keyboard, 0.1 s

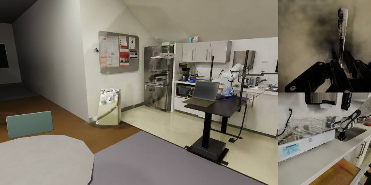R 2134 719 3038, -1 100 0, 8 0 -100, 20. Camera 587, 0 23 97, 100 0 0

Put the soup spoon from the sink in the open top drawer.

> x20
